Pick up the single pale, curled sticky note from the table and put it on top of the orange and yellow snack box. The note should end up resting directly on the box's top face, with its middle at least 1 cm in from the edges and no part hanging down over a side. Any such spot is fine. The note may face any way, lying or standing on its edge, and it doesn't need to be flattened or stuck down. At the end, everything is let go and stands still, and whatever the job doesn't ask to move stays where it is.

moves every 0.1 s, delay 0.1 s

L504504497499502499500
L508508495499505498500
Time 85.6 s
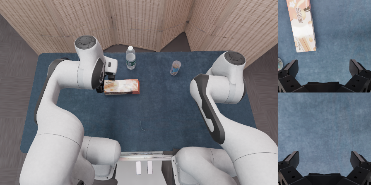C569 R583705324500600496489496401085e572618209 L459701339500600500492500400085e448617221

L517519489497511496500
L526529483495516494500
L527529483496514494500
L531532483496516493500
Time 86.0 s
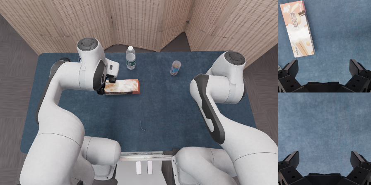C569 R583705324500600496489496401085e572618209 L463705336502600496481497402085e447617221

L532534483495517492500
L530531485495516492500
L531533484495516492492
L532535483494517491492
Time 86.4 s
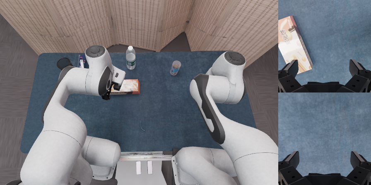C569 R583705324500600496489496401085e572618209 L471714330506599491464494407081e444616223

L529532485495516492493
L531534483494517492493
L532536483494517491493
L529532484494515492495
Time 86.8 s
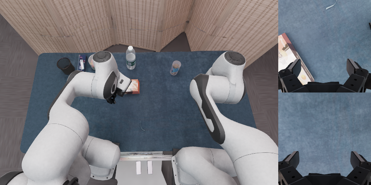C569 R583705324500600496489496401085e572618209 L479722325510598485448492415070e442614228

L530534483494516492494
L530536481494517492494
L528533483494515492494
L528535481494516492494
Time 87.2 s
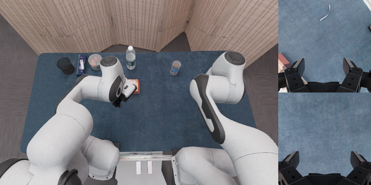C569 R583705324500600496489496401085e572618209 L486731320513597479435492425064e442612235

L528537480494517492494
L525533482494515493495
L525536480494516493494
L525537478494517493494
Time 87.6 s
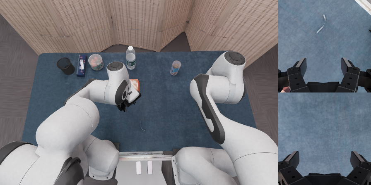C569 R583705324500600496489496401085e572618209 L492738315514595473424493435058e443610243

L522534480494515494495
L522537478494516494500
L522537478494516494500
L520535480495515494500
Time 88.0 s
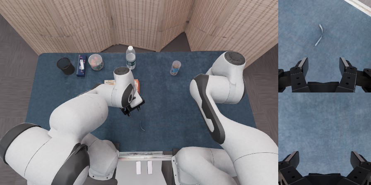C569 R583705324500600496489496401085e572618209 L498746309515593466414495449053e447609252

L517533481495514495500
L514529484495512496500
L512525487496510496500
L511521491497508496500
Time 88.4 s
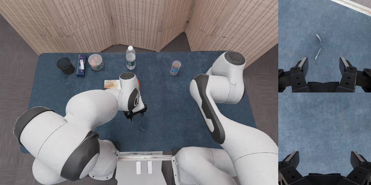C569 R583705324500600496489496401085e572618209 L502755303513590459407497463053e453609261

L511518493497507497500
L509516494498505497500
L509514495498504498500
L508514495499504498500
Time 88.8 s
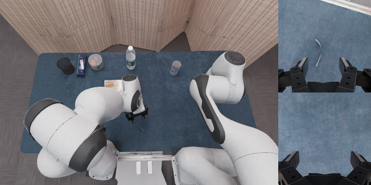C569 R583705324500600496489496401085e572618209 L504758301513589457405498468053e457609265

L508513495499504498500
L508514495499504498500
L507512496499503498500
L506510498
